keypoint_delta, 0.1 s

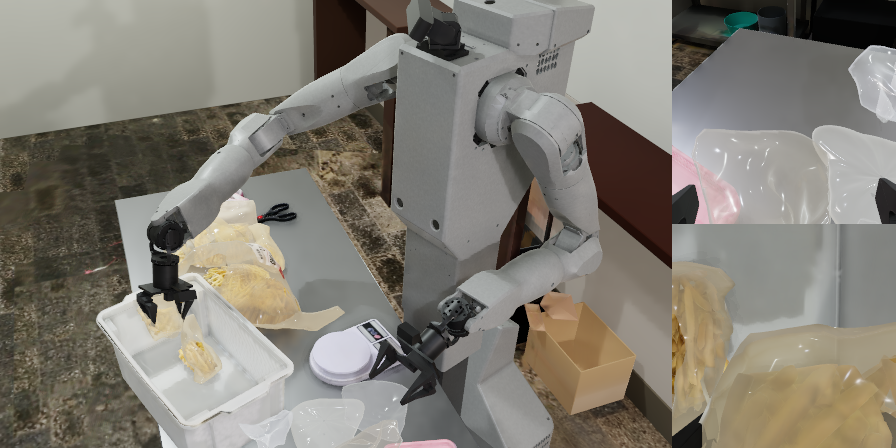R -387 1156 1290, -3 93 -36, -77 -25 -59, 70. L 107 1132 1071, -71 37 -60, -64 1 77, 89. Base. Head -42 63. Camera 1315, 0 56 83, 100 0 0

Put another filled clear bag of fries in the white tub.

R496527489496500501503503505 B500500500
